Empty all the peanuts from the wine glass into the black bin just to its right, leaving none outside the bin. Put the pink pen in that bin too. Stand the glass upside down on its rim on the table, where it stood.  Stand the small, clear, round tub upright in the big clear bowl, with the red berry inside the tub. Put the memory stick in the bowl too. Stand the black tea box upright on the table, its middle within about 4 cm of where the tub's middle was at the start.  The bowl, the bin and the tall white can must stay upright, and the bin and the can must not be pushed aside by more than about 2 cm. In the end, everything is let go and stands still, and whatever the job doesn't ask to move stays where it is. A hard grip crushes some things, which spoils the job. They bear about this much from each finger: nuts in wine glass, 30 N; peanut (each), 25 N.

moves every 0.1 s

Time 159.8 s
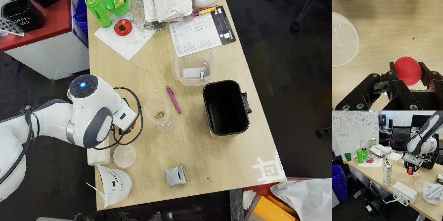C571 R431687294498600497488502599041e413542212

R494483452494487504490
R492483444495484506490
R488483434496481509490
R486482429498479511490
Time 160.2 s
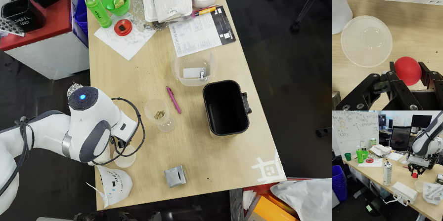C571 R428687279494599492472506596041e415536206

R487485436500481511490
R490488445501484509490
R493497463502490506490
R495506477501494504490
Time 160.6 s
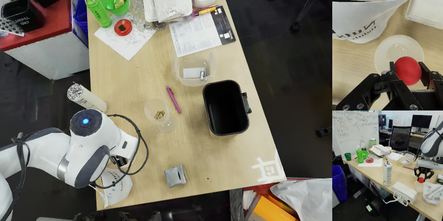C571 R424687265486599490457503590041e418531200

R497517489501497502490
R499525495
R501528499
R502528501
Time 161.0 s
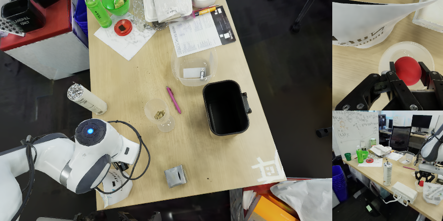C571 R423693262485599491455501589041e419533203

R502525503
R501521506
R500513508
R500507508
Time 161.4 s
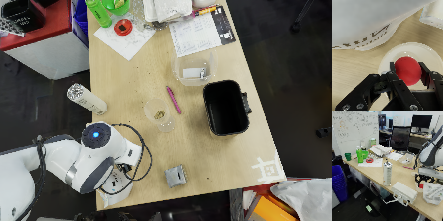C571 R424699261486599490454502589041e419537208

R500502508
R501500508
R501499508
R501500506
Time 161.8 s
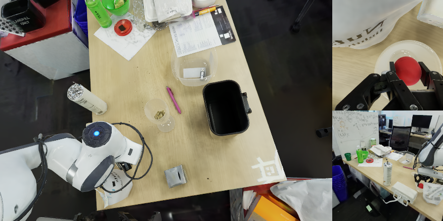C571 R424699262486599491455501589041e419538208

R500500503
hold
hold
hold
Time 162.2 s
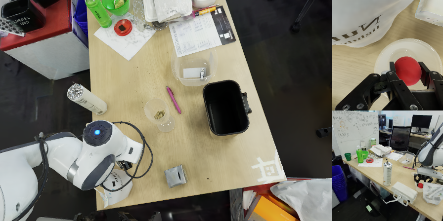C571 R424699263486599491455501589041e419538209

hold
hold
hold
hold
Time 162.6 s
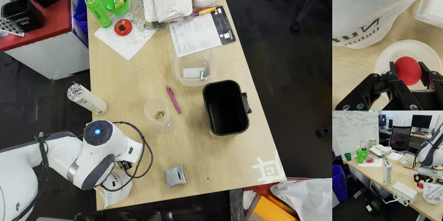C571 R424699263485598491455502589041e419538209

hold
R501499500500500500514
R501498500500500500507
R501498500500500500507
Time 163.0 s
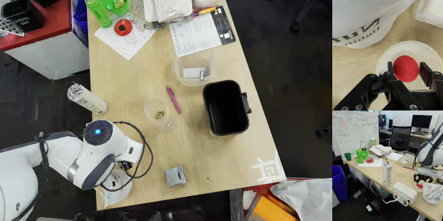C571 R424699263485598491455502589046e419538209

hold
R501493500
R501487501
R501482501
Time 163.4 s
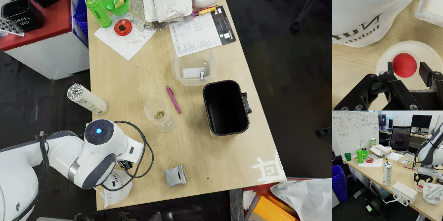C571 R424699263485598491455502589047e419538208

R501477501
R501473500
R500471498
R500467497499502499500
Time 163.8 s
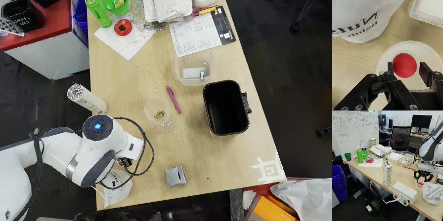C571 R425693265484598491455501589047e420535205

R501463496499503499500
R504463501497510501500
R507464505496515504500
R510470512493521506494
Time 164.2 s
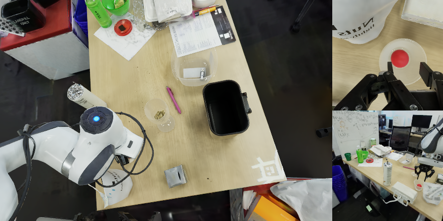C571 R426683267480597490463502593047e421531200

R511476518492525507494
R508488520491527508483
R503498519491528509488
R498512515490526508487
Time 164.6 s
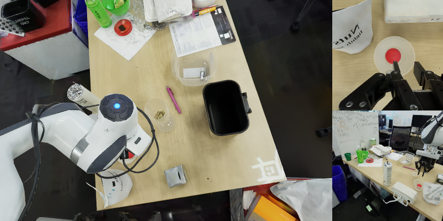C571 R429677271469595490485506599029e424530199

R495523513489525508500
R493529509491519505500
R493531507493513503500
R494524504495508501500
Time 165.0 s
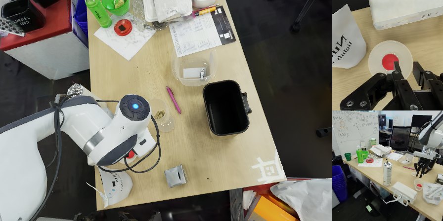C571 R428683274460591490504513599026e425535205

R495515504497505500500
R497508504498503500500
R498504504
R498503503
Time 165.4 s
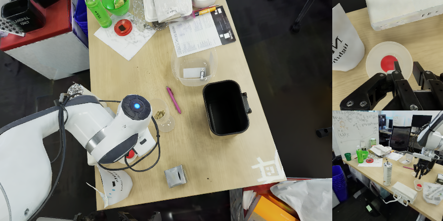C571 R427685274459591489505514599026e425537207

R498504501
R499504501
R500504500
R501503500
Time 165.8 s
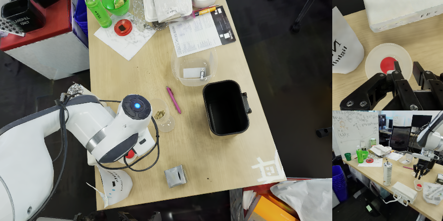C571 R426685274458590489507515599026e425537208

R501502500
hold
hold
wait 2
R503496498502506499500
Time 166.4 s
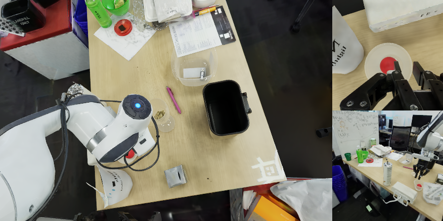C571 R426686275458590489508515598026e425537208

R505493496504512498500
R508491494506520499500
R510489489507524500500
R513491490504528502500
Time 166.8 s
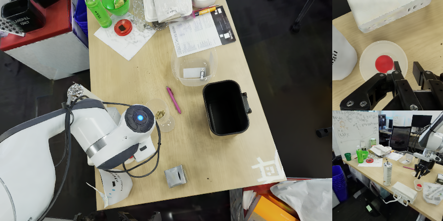C571 R429686276459591501526511596026e426536207

R516494493501530504500
R512501497500525504500
R507507499499519503500
R497515499499511502500
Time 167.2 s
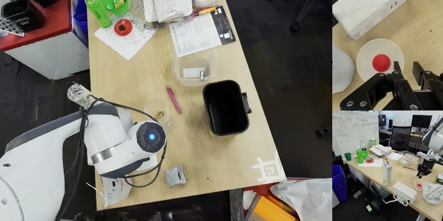C571 R433687276456589511548513587026e428535206

R490523499499506500500
R488526500500503499500
R490525502
R495518503
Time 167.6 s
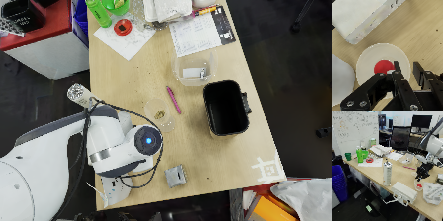C571 R429693275456589511551515585026e428538209

R500511503
R503505503
R503502502
R503501502
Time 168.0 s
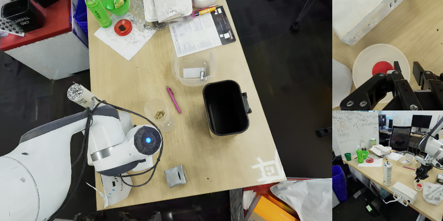C571 R429695276457589512551514585026e428540211

R502501500
R501501499501499500474
R500502499500500500474
R500502498500500500477
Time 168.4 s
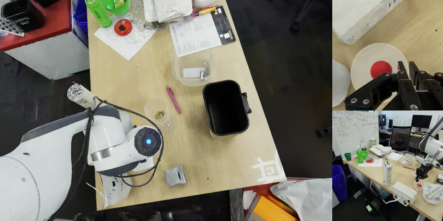C571 R429695276457589513551513585010e428540211

R500501499500500500488
R500501499500500500494
R500501499500500500494
R500501499499500500494
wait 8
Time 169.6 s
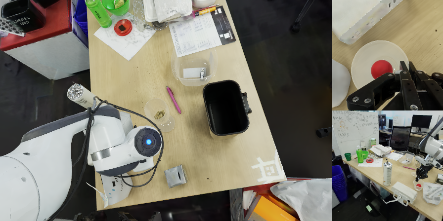C571 R429695276457589513551512585006e427540211

R501495499
R502489499
R503482500500501499494
R502476501
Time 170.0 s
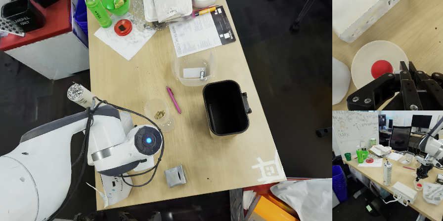C571 R431695276458590512551513585006e427540211

R500471502
R499466503501502499494
R497461503501503499494
R496458502501504499494
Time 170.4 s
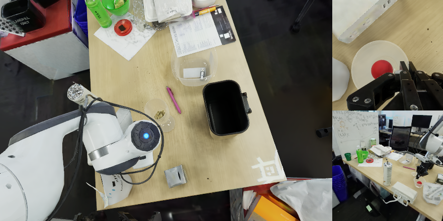C571 R432690279460591512553512584006e426537208

R495451504502506497494
R496445506502508496494
R496434513503512492494
R495425519504515489494
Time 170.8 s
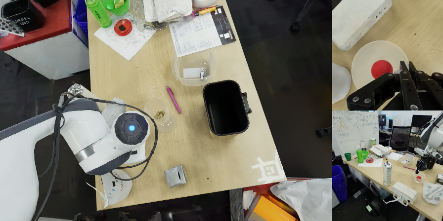C571 R433678283467593515560508580006e423531200

R493421525505519487494
R492420527506521487494
R499425531507523489494
R508431534508525491494
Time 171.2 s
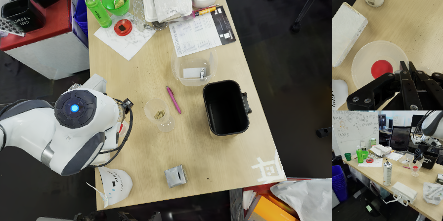C571 R433657294486596523575495566006e420525190

R524440541509527494494
R536446549509527496494
R548457555509527500494
R555466559508526502494
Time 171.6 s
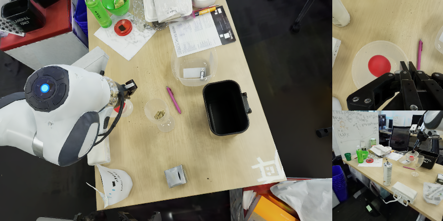C571 R444642307499594533589486543006e421524188

R561479561507524504494
R564488563505523506494
R565498564505523507494
R566504565505523508494
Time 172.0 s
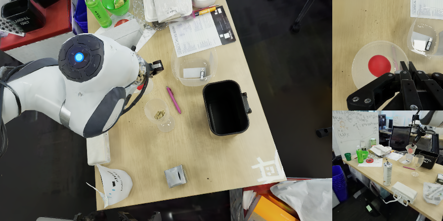C571 R464638322504592539597487520006e422530199

R564515565505523509494
R561523565505523510494
R556536563506523510494
R551546561506523510494
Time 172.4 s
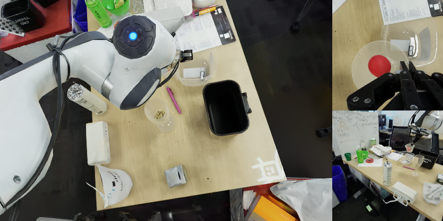C571 R484646336508591541600492496006e426544214

R545555556506523510494
R541560553506522509494
R535558548506519508494
R531553545507517508495
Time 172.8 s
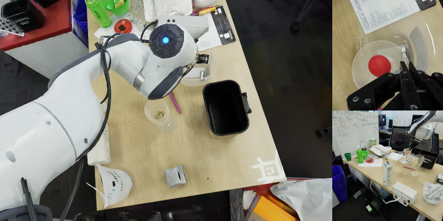C571 R496665346512591540597498476006e431563227

R522544538507512507494
R516537532507508505494
R510533526506505504495
R507531523506503504495
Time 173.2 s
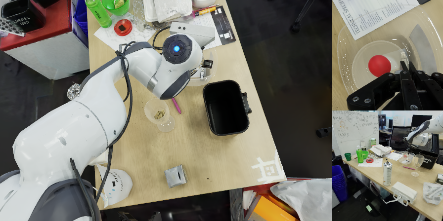C571 R500681350513591540595500469006e435578232

R506528520506503504495
R507525519506502504495e511538505
R508519517506502503495e509533504
R508514516506502502495
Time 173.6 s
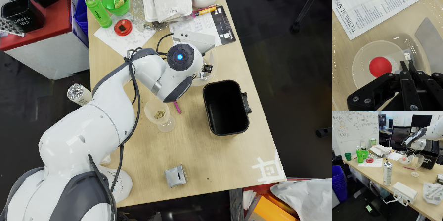C571 R500691352512590541595502467006e437587234

R506506514505501502495
R506498513505500502495
R505495510504500502494
R506496508504500502494
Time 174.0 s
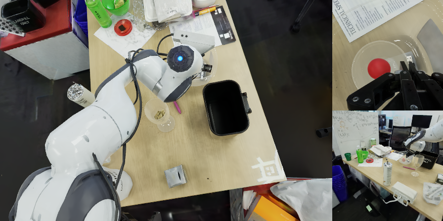C571 R500693354513590542595502468006e437591234

R506496507504501502494
R506496506503501502494
R506495505503500502494
R505495504
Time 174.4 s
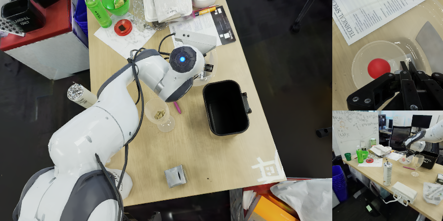C571 R501693355512589544594503467006e438592234

R502495503
R499497503
R496498501
R496500500
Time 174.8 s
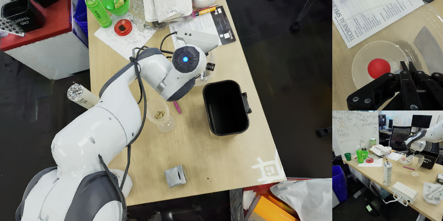C571 R502692356512589545594504467006e439592234

R497500499
hold
hold
hold
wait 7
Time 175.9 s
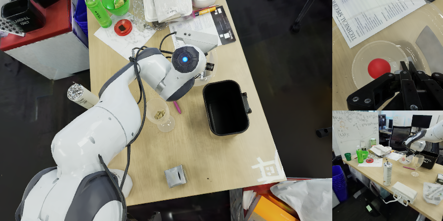C571 R501692356511589545594505467006e439592234

R500499498500500500514
R500498498500500500514
R500498498500500500514
R500499498
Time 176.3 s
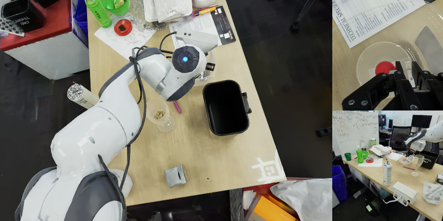C571 R502691356511589545594505468021e439592234

R499494496
R498490494
R496480491
R495472489
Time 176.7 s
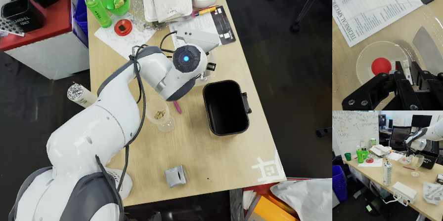C571 R502688355511589545595505468021e438588233

R493463488
R492456487e479458494
R488458485497497497500e474460493
R484462483493494494500
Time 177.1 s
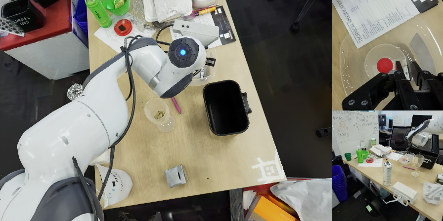C571 R500676353511588546595504470021e434578232

R473472479487487489500
R465479476483482484500
R457489473478476480506
R452497472476473478506
